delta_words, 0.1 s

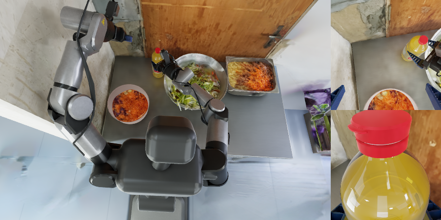R -37 983 715, -53 38 76, 82 0 57, 76. L -202 655 590, 13 82 56, 98 -1 -21, 101. Camera 1164, 1 94 34, 100 -1 0

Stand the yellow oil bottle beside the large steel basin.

R down 4 tipaway 0 close 40
